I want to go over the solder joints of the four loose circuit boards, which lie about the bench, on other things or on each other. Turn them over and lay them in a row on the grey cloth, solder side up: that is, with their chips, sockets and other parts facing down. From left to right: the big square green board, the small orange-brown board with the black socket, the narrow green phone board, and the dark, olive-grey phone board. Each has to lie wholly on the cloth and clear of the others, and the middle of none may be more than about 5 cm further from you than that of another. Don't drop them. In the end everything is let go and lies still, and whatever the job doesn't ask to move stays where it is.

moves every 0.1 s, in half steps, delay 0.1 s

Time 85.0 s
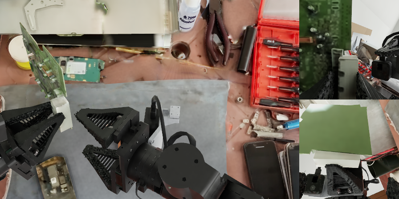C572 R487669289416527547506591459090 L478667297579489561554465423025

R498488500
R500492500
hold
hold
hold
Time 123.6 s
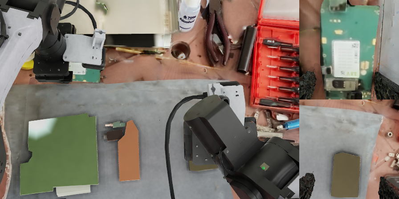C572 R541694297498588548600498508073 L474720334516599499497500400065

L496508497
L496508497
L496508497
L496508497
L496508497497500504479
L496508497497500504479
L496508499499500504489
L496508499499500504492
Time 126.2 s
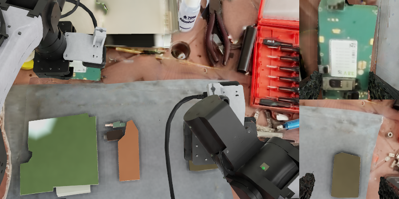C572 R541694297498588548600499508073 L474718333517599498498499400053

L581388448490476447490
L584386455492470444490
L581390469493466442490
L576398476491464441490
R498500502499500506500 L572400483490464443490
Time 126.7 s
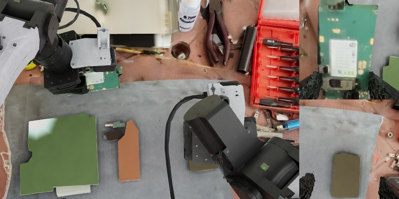C572 R541694297498588548600499508073 L484710323539592493512487402053

R493498503498500512500 L568402484488462445490
R486496508495498526500 L563400488488462445490
R478492510493496537500 L561396489488462445490
R473488511493494548500 L556396492486462446490
R470484511494492554500 L554396496486462446490
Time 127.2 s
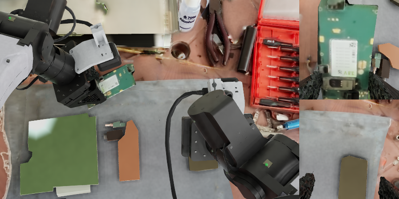C572 R539694299489588547599508508073 L492706317560580493531469410053

R464476509495490558500 L549396497486462446490
R459468513496490562500 L545396496484464446490
R455466514496490564500 L543396500484464446490
R453464511496490566500 L542394502486466446490
R453462511496490566500 L540396504486468446490
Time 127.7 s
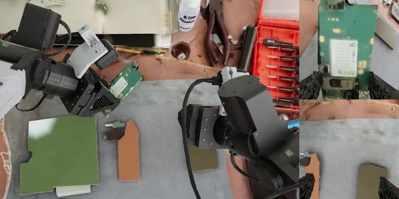C572 R535693303463583543593536509073 L498703313576565498544447427052

R453458511495490568500 L538394505486468446490
R453456511495490568500 L535392507486470444490
R453456511495490568500 L534390504486470444490
R453460511495488568500 L533388506488472445490
R455464514493488568500 L533386506490474445490
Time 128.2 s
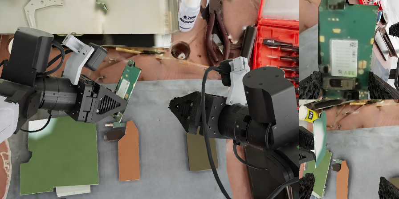C572 R529689306436566540575566510073 L501700310587549508546426452052

R457468514492488566500 L533384506490476445490
R459468513492488566500 L529384506492476446490
R461462511494488566500 L528384505492478444490
R463458511496486566500 L524382504494478444490
R467456512496486564500 L521382506496478446490
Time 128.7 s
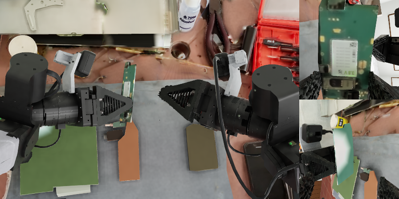C572 R522687310417542536548588507073 L504698308593531520535409478052

R471454511499486561500 L519386508499478451490
R479454504501488551500 L515394509504482458490
R486456501502488545500 L510404510505484462490
R488458498501490539500 L508412510506484467490
R490466498501490537500 L509422508504484468490
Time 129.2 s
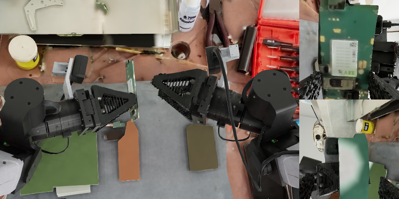C572 R517684314407517533520598506073 L506691308594515530518402494052

R495474495500490531500 L507432505505488472490
R495478493499490528500 L505436505507490475490
R496478491499490524500 L503442507506490477490
R498480491501490518500 L503446505508492481490
R500484490502492513500 L505448505511496486490
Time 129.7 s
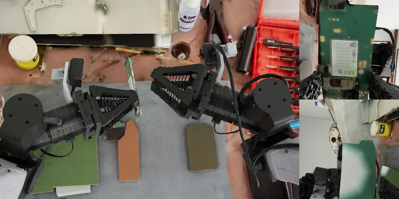C572 R515681315406502533504600505073 L507687307593507537507400501052

R502486490502492509500 L503450505514498488490
R502490490503492507500 L503452505516500491490
R503496493501494504500 L503454505516500491490
R503500493500492502500 L504456503516500491490
R501500492500494502500 L504460503514500492490
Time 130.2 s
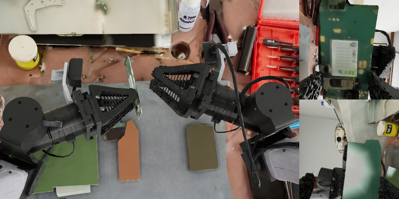C572 R515679315405498531500600506073 L507686308592505538505400501052

R501500494 L504468503511500494490
L502476502509500498490
R504502501 L501480504507500497490
R504504503 L501484504
R504504503 L501484504
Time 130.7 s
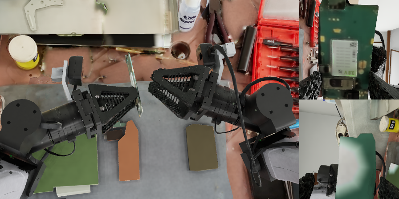C572 R514679314404497528499600506073 L508683308592501538502400497052

R502504502 L502488502
L500492500
L500494500
L500494500
L500494500
L500496500
hold
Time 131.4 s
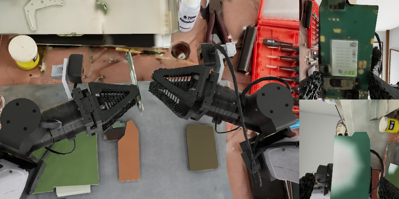C572 R515679314404497529499600506073 L508682308592500538502400496052

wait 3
R489502506500500498500
R476502510500498498500
R478502510
R472498517
R467494514504498499500
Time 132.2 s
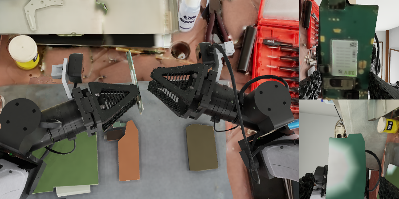C572 R514680315404498529499600505073 L508681308592500538502400495052

R463494513
R465496512
R470496511
R471494511
R470494511
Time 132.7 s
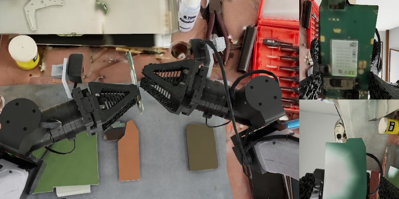C572 R511680316404498527499600505073 L508681308592500538502400495052

R468494510
R472494509
R478494506
R484494507
R485494505
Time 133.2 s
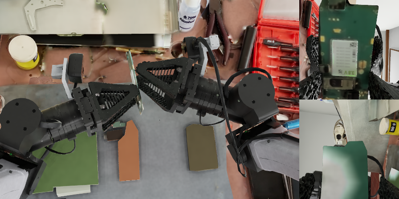C572 R508680317404498527499600505073 L508681308592500538502400495052

R485494505
R485494505
R487494504
R491498502
hold
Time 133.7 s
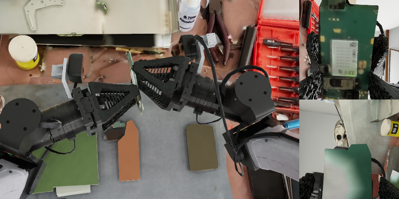C572 R506679318404498528499600507073 L508681308592500538501400495052

hold
hold
hold
hold
R500498500500498500460
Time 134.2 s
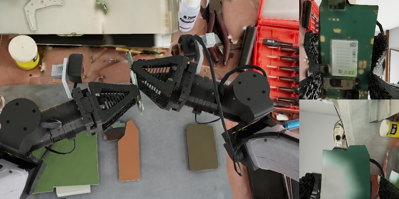C572 R506680318404498528500600507073 L508681308592500538501400495052

R500498500500498500460
R500498498500498500460
R500498498500498500460
R500498498500498500460
R500498498500498500460
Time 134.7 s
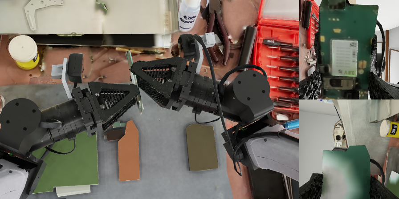C572 R506680318404498528500600507053 L508681308592500539501400495052

hold
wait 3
L500500498500500502520
L500500498500500502520
L500500498500500502514
hold
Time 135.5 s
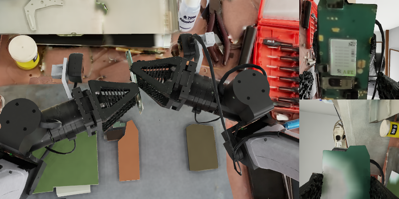C572 R506680318404498528500600507053 L508681308592499539501400495071

L500506500
L500506500
L489504496
L477502492
R503502496501502492490 L451494481
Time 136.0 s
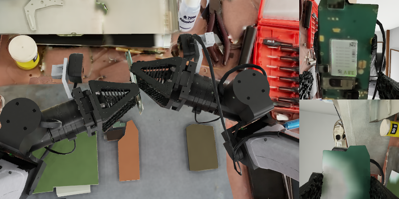C572 R506680318404498527500600507053 L508681308592500539502400495071

R505506495503502486490 L429492466
R505504495503502486490 L436498472
R508496489506504481490 L441490468
R511490484509506473490 L444486463494506501500
R514490482510506469490 L436486459491506502500
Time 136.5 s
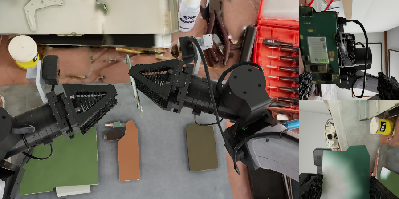C572 R506683318404507527508600505053 L498675305591498540501400492071

R516502479509506463490 L432478461492506500500
R516522479506508458490 L432482459489508502500
R514530478504508458490 L439494458486508501500
R515530476505508454490 L446500461484508501500
R517528475508508449490 L456506463482508501500
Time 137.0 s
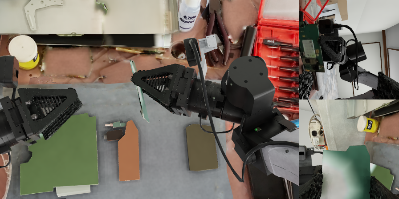C572 R508684315408525530529595508053 L484664300591496541501401487071

R521522475511508443490 L473518472480508500500
R523518476513508441490 L486526479480506498500
R525522476513510439490 L497532485480506498500
R529528475512510439490 L496534491482504499500
R533532474512510437490 L495530493484502499500
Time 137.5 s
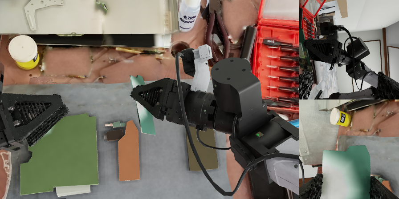C572 R510690310421552533558581510053 L480662297592497539502401488071

R537528476512510437490 L495528493484502499500
R539524477514510437490 L495526495486502497500
R539522477514510437490 L496516499490500498500
R541522477513510439490 L498510502
R545522478513512439490 L500506502
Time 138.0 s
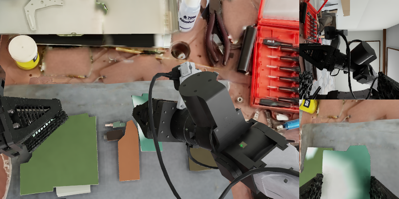C572 R513698304445575537583555511053 L480665296592499538501400495071

R546526480514512437490 L500506502
R549534479514512436490 L500504502
R549544479512512435490
R551556477509512432490
R552566481508512438490
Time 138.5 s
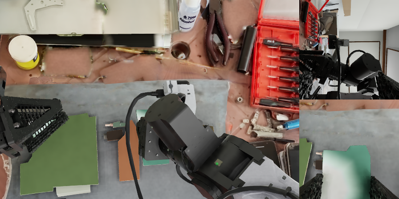C572 R516702299472585544596525512053 L480666296592499538501400497071

R550564485508512447490
R544562492507510463490
R535560498507510475490
R531548500505510483490
R527542499505508487490
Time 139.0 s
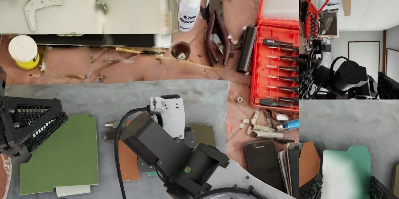C572 R519713297492589546599504511053 L480666296592499538501400497071

R523530496504508491490
R521522496506506491490
R521520496504506491490
R523520494504506491490
R522518494504506491490
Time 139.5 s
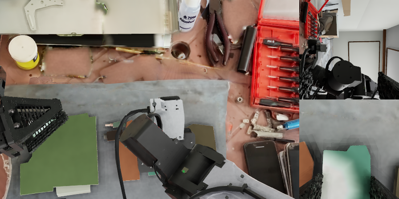C572 R520715297493588546599503510053 L480666296592499538501400496071

R522520494504506491490
R519516495501506492490
R513510498501504494490
R506504499501502496515
R504502499500502498515
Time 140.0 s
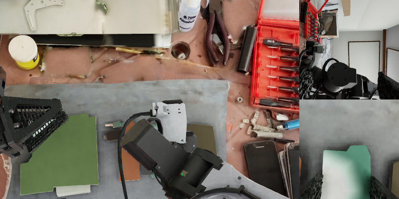C572 R522717296497588547600499508053 L480666296592499538501400496071

R502502498500500500513
hold
hold
hold
R498490500
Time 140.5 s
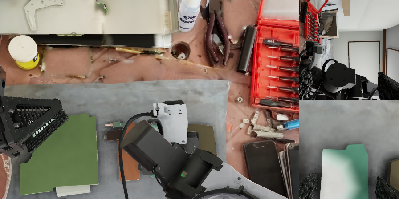C572 R523718296498588548600498507066 L480666296592499538501400496071

R498480500
R498456500
R498432498
R507404497
R513380498
R538382503
R562398504
R578418505
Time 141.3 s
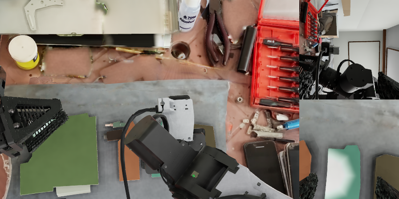C572 R524705296497587549600499507066 L480666296592499538501400496071

R591436501496496497500
R593448493493494497500
R594452489493492497500
R567460488492492499500
R561462487494490499500
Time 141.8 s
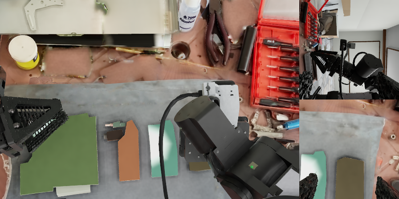C572 R541695299499587550600499503066 L480666296592499538501400496071

R558464486494488499500
R561464487494490501500
R556462486496492501500
R541468485496490501500
R530478483496490501500
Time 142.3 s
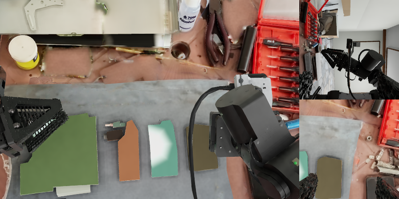C572 R551689300500587550600498504066 L480666296592499538501400496071

R525480484496490501500
R523480484495492503500
R523476486495492503500
R523476486497494504500
R521476486497494504500
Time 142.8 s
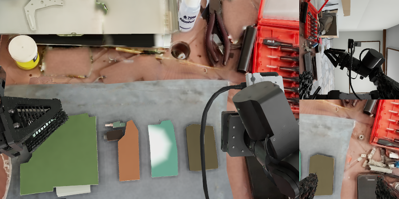C572 R556688300500588548600497505066 L480666296592499538501400496071

R521474488499494504500
R517476487499494506500
R512478488499494506500
R507482487497492504500
R505484487497492504500
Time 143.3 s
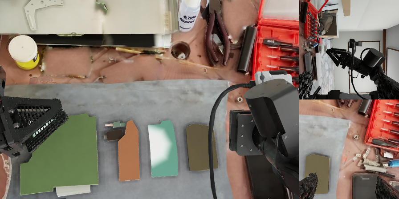C572 R558687300500588548600497505066 L480666296592499538501400496071

R505484487497494504500
R504482489499494506500
R504484491499496504500
R501486494
R499494496
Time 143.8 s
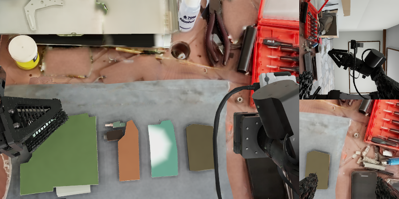C572 R559685298498588547600498507066 L480666296592499538501400496071

hold
R497496504
R497494506
R499494506
R499494506
R499494506
R499494506
R499496504
